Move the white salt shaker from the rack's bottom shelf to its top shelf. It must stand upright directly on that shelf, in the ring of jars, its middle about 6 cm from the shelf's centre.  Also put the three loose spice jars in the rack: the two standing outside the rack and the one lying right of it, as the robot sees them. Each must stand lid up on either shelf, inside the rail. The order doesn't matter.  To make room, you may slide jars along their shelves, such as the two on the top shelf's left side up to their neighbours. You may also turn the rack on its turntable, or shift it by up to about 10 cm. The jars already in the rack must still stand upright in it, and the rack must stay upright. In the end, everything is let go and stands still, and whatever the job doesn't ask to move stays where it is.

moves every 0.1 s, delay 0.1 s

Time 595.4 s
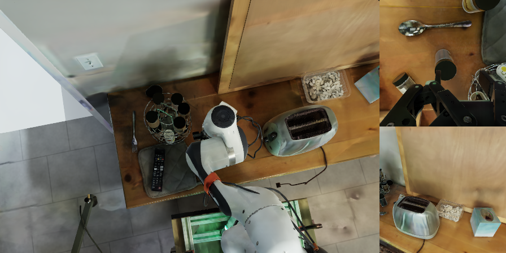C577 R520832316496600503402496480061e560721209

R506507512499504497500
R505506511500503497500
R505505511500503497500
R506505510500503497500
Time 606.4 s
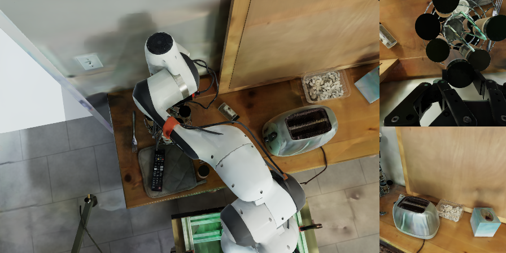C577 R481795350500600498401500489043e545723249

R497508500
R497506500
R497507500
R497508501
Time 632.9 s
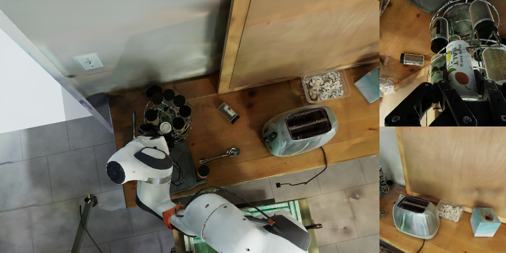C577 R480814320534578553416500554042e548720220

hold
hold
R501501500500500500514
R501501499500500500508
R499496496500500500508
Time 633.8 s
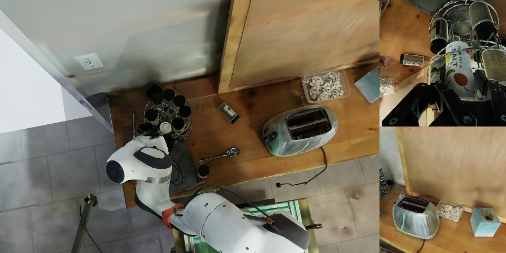C577 R479813319534578553416500555049e548720220

R488464466490501506512
R495478464483501509509
R502490463480502510500
R513505462478502510500
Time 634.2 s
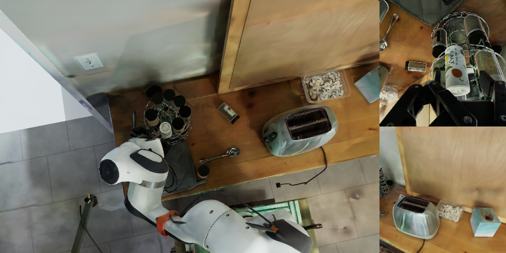C577 R475808312530585544418499557062e550720217

R520515462478501510500
R520514467483500508500
R526516469485500508500
R529517469486500510500
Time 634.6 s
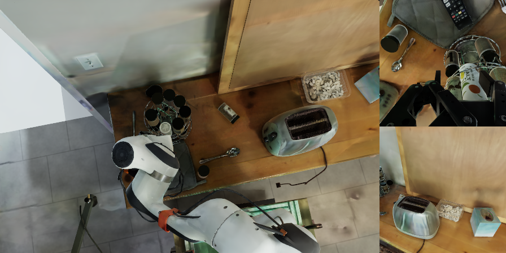C577 R479813305524594524420505560062e553720215

R530518470487500511500
R534519472488500513500
R536520472489500514500
R537521472489500515500
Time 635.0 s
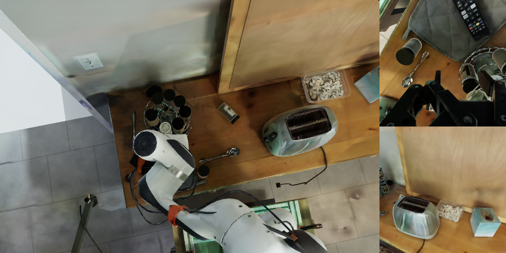C577 R488820300516598509422507562062e558720212

R526513476493499512500
R525513476493500513500
R525515474493500514500
R528518473492500515500
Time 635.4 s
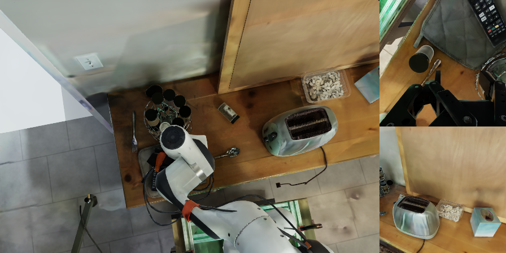C577 R499827295506600498424506564062e564722206

R523514477494500513500
R520512477495500513500
R515509478495499512500
R513509479495499511500
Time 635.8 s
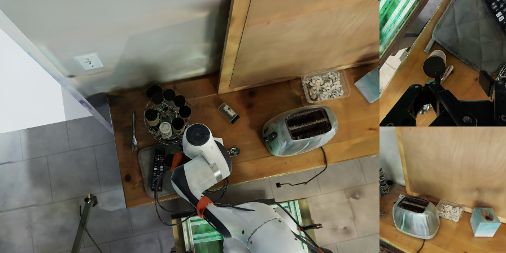C577 R507832291497599490425505566062e569723203

R511507481496499511500
R508506483497499510500
R505503486498499509500
R503502487498499508500
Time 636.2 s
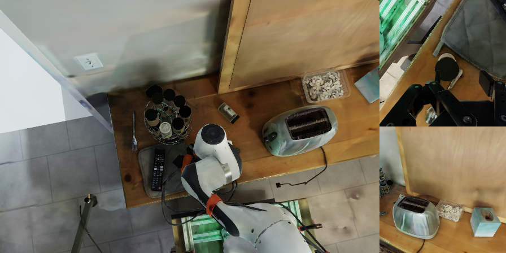C577 R511835288492599486426504567062e572724201

R502501488498498507500
R502501489498498507500
R502501489498499507500
R503501489498499507500
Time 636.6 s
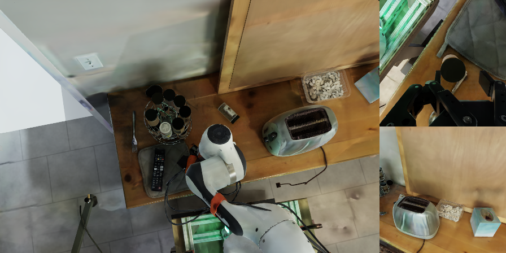C577 R513837287490598484426504567062e573725200

R501500490499499507500
R499498491499498506500
R497497492500498506500e506506487
R496496492500498505500e505506487
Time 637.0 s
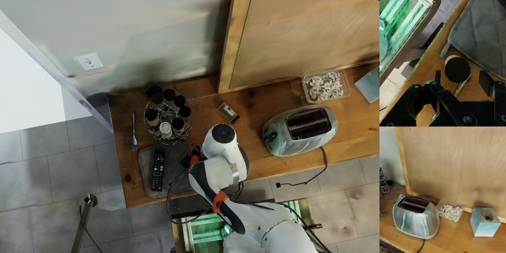C577 R515838286488598482426503567062e573725200

R496496492501498505500
R496496492501498504500
R497497493501499503500
R499497495
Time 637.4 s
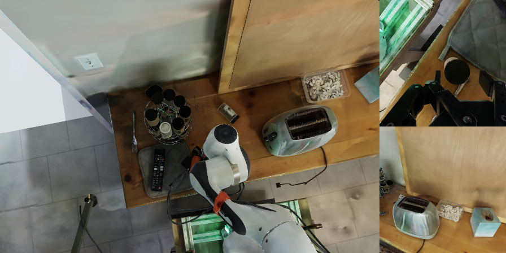C577 R514837285485597482425501567062e574726198

R500498497
hold
hold
hold
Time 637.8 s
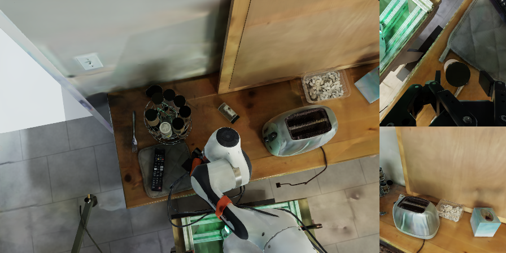C577 R514837284484597483425499567062e575727196

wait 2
R500507500
R499512501
R499516501
R499519503
R499518505
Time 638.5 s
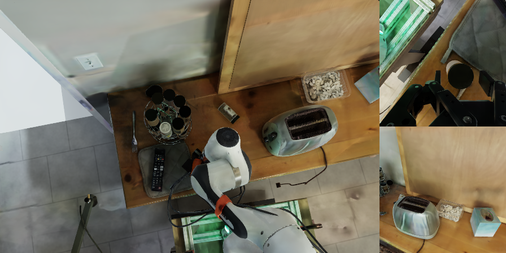C577 R514840283484597481425501566062e574726197

R498515505
R498511505
R497507505
R497505505
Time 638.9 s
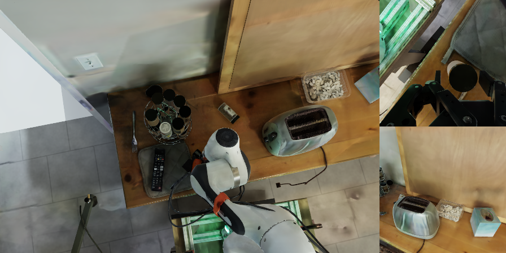C577 R515843283484597481425501567062e573725200

R497504505
R497503505501500501460
R498503503501499501460
R498503502501499500460
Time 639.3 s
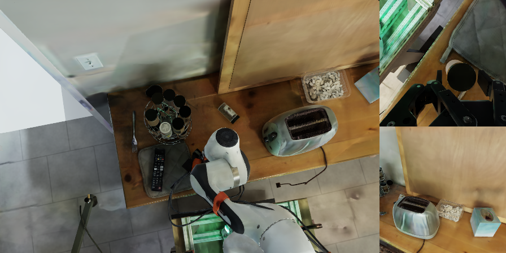C577 R514843284484597482425500567053e573725200

R499501500500500500460
R498490500500502500460
R498479500500503500460
R493462500501511500460
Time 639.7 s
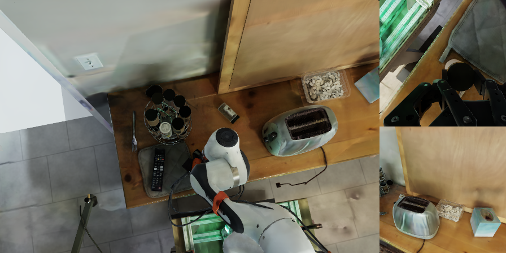C577 R514843284484597482425500566043e573725200

R488447500501519501490e506518462
R480437500502524501490e505520457
R476434501503527501490
R471436502503528500490
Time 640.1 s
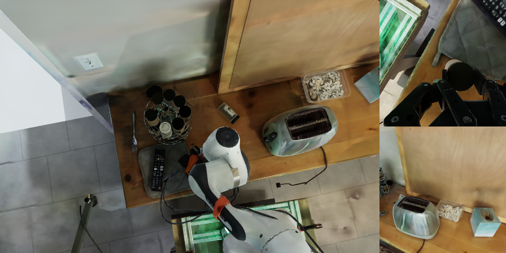C577 R508830286479597488439496579043e574728193

R467439503502528500490
R463442505501528501490
R460445508500529501490
R457448513499529501490
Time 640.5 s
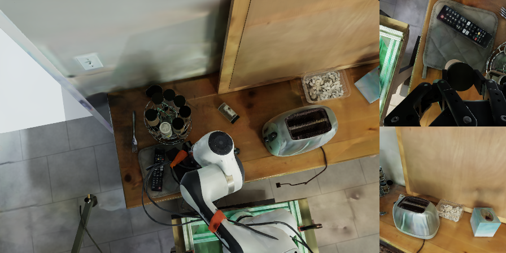C577 R498816288475597497459492591043e573731188

R455450516499529500490
R453454521498529500490
R451457525497529500490
R453462528496528501490
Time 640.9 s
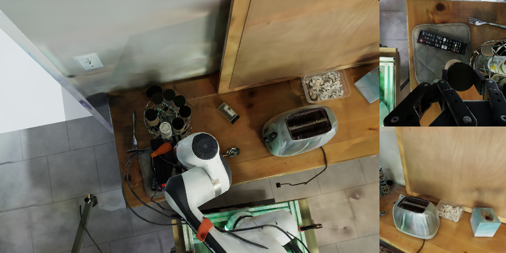C577 R484803292473596506485489598043e568730188

R455467530496527501490
R465474526496521501490
R468477528496522501490
R469477530496524501490
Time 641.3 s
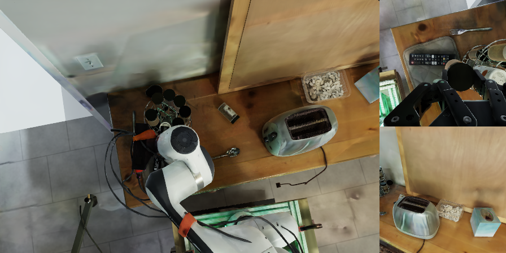C577 R472796298474596510508492599043e560726194

R477481524497519500490
R482484527496520499490
R487487529496522498490
R491489525497519498490
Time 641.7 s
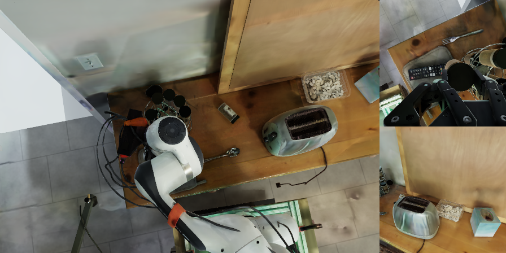C577 R465793306474596512529496596043e554723201

R494491525497518498490
R498493523497517498490
R500494522498516498490e483498512
R501494521498515498490e484499509
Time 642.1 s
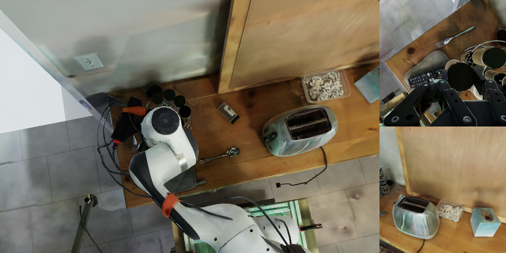C577 R464793311477597512543499590043e550722206

R500493515499511498490
R500493512499510499490
R501492510499509499490
R502493510500510499490
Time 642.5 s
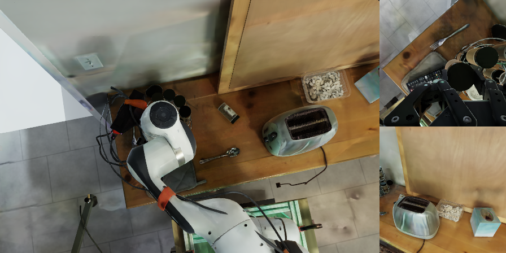C577 R464794315478597512550500587043e547722208

R503494512500510499490e488502499
R503494511500509499490e486503498
R502493509500507499490
R500491505500506500490
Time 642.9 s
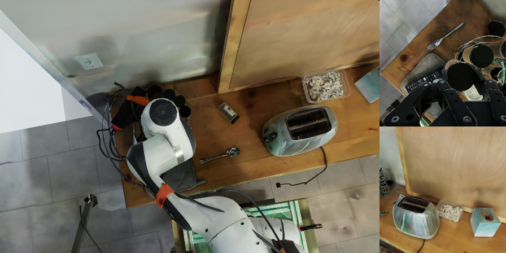C577 R465795317480597513554500584043e546722209

R499489502500504500490
R499489501500504500490
R499489501500504500490
R500491500500503500490
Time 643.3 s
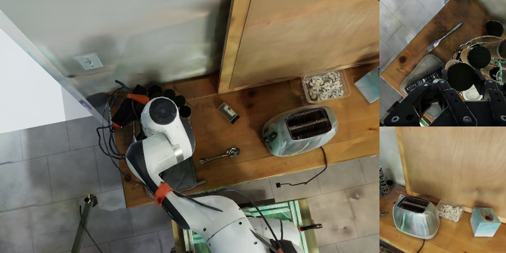C577 R465794318480597514556500583043e544722209

R501494498
R502497497
R502499497
R502500498
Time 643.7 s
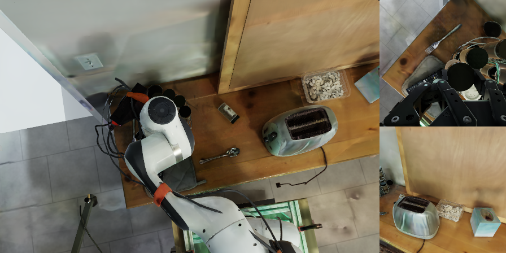C577 R465792318480597514558500582043e544722209

hold
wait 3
R503501502
R505502504
R506502505
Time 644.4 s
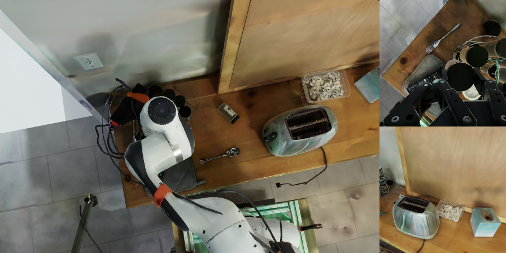C577 R465792318480597514558500581043e544722208

R507503506
R507503507e493502499
R507504507e491502498
R508504507
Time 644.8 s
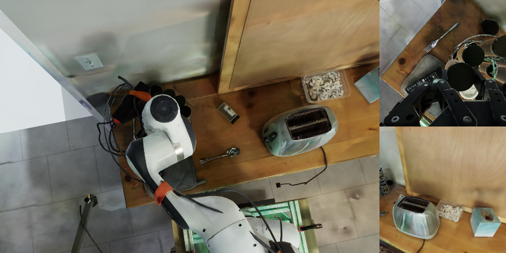C577 R467793320480597514560501580043e543722208

R508503507
R507501506
R506503505501497499490
R506505505501497499490
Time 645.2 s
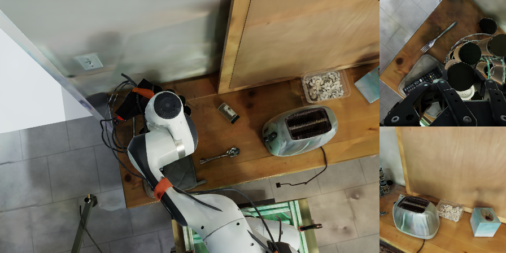C577 R469793322480597514560501580043e541723209

R505506504501497499490e492502497
R505508503e492503496
R504510502
R504509501
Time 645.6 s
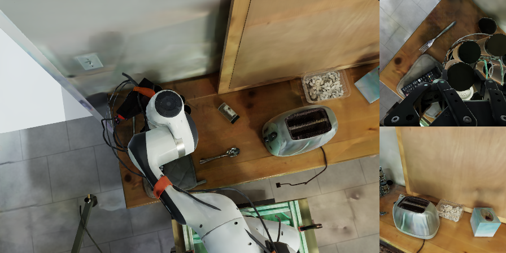C577 R469794323480597513559501580043e540723209

R504510501
R504511501
R504510501
R503511502502498500490e493503493
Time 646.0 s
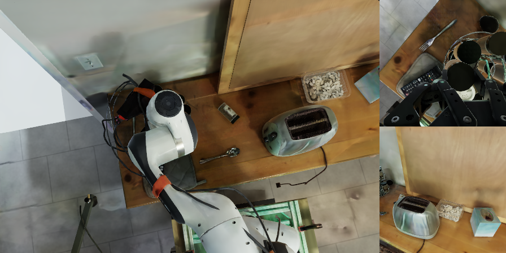C577 R469796322481597512559501581043e539723209

R503511503503498500490e492504493
R503509504503498500490
R503510504504498500490
R502510504504498500490
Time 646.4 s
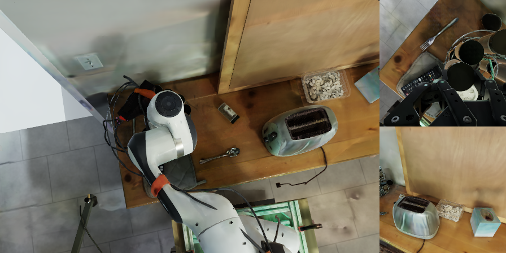C577 R469799322481597511559502580043e538724208

R502509504504498500490
R501510505504500500490
R501511505503501500490
R500510505503502500490
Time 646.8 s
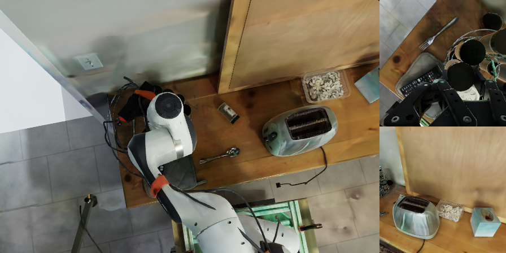C577 R469800322481597512560502580043e537724208

R501513504503503500490e489505493
R500515504502504500490e487506493
R500514504503505500490
R500512503503503500490
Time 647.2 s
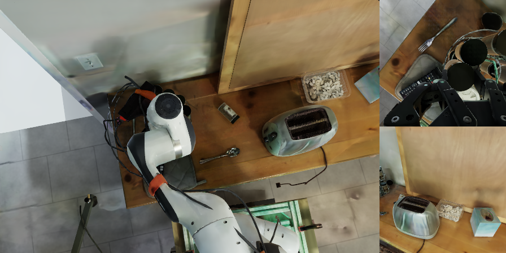C577 R469803323481597512562502579043e536724208

R501512503503502500490
R502513502503501499490
R503513502
R502509502e495503495
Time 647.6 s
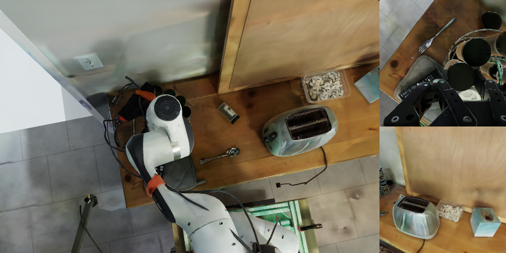C577 R469805323482597513563501578043e534725207

R501505503e495503495
R500502504503501500490
R501501504503500500490
R501501504
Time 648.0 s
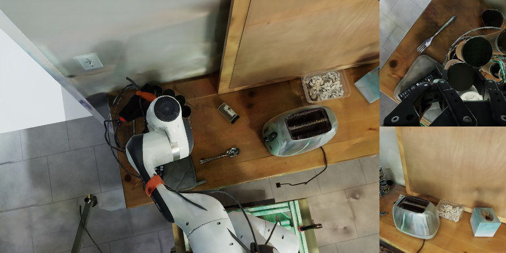C577 R469807323482597513563501577043e533725207

R501501503
R501501502
hold
hold
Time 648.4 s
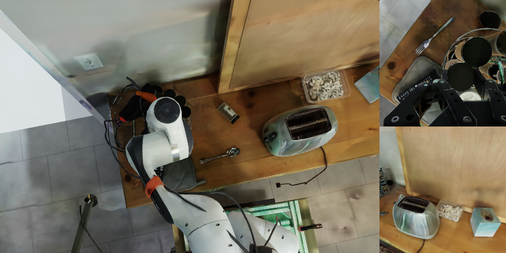C577 R469807323482597515564500577043e533726206

hold
hold
hold
hold
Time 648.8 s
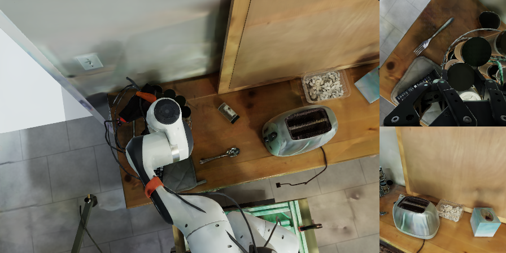C577 R469807323482597516564499577043e532726206

R500500500500500500514
R500500500500500500508
R500494500500500500508
R500487500
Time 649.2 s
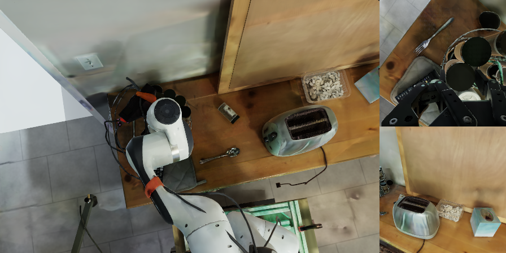C577 R469807323482597516563499577050e532726206

R501473500501501502530
R503460500502502503531e495507483
R515459499505501508527e500511470
R528463500508501512518
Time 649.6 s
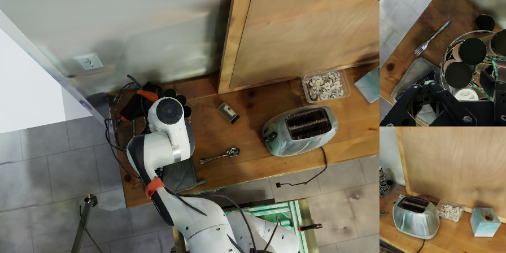C577 R470800325479596519564499577073e532727202

R535472501509501512508
R543485500509501512500
R544495499509500512500
R546500499510500513500
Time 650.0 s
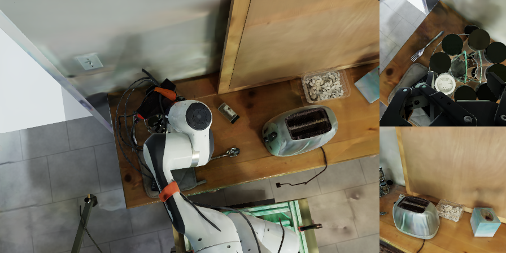C577 R480793327468591527565500576082e534730194

R533501497507500510500
R532505498506500510500
R532507500507499510500
R538509502508499512500
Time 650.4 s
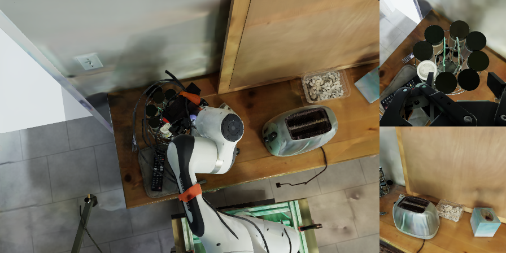C577 R492793328458584535565501576082e538732188

R530508500505499509500
R529514501505500509500
R527517504505501509500
R529522506506502510500
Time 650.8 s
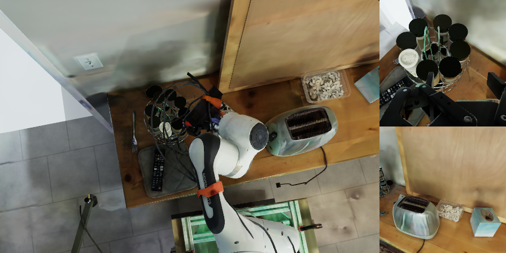C577 R503796331451576542565501576082e541732186

R522519503504501507500
R520524505503502506500
R517528508503503506500
R519534511503504506500
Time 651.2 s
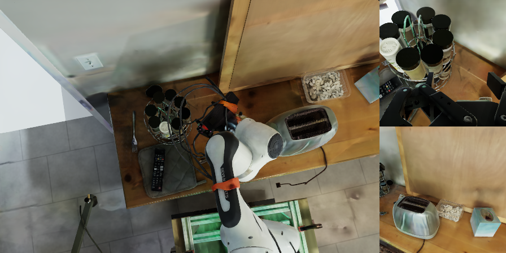C577 R513801333448570549568499573082e544731186

R513530508501502505500
R512533509499503504500
R511535511499504503500
R513539513499506503500
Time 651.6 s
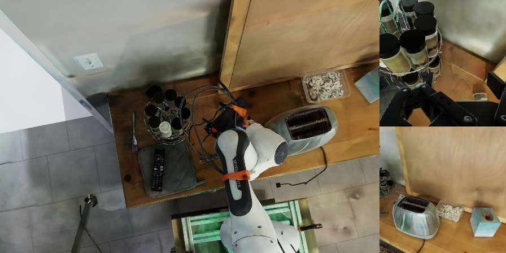C577 R521811336449565556573499568082e546728192

R508533510498504502500
R509536510497504501500
R510537512497505500500
R513541514497507500500
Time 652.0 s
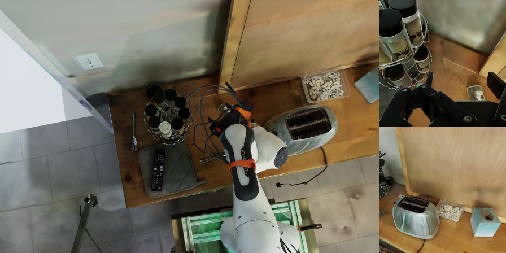C577 R527820339453565560578498563082e547725200

R508534511496505500500
R508536512495506500500
R510536515495507500500
R513538518496508499500
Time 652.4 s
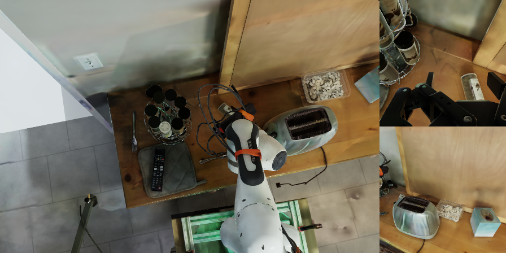C577 R532830339458566562582499557082e548722208

R509532517496506499500
R509530517496505500500
R508526517497504500500
R508523517497504501500
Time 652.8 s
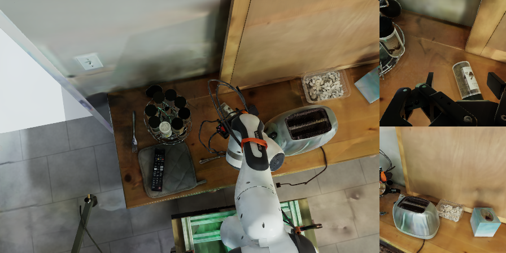C577 R537839341465569563586498550082e548720218

R506521516498503501500
R504518515498503501500
R501515514
R500512513
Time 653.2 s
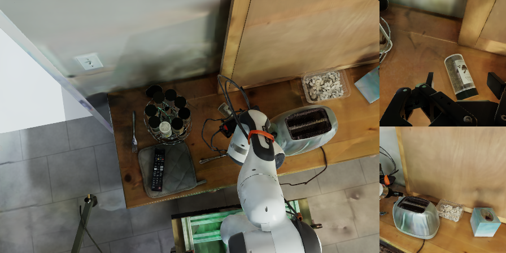C577 R542845343468570564589498546082e549719226

R499510512
R500509512
R500509511499501502500
R500509511
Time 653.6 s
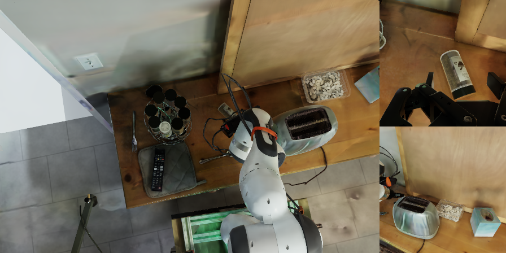C577 R544847343469570564589498545082e550719229

R498507511
R496505511
R494503511
R493502511
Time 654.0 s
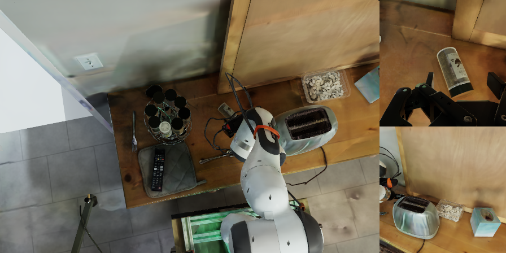C577 R545848343470571564590498545082e551719231

R493501510
R494502509
R495502506
R497502503
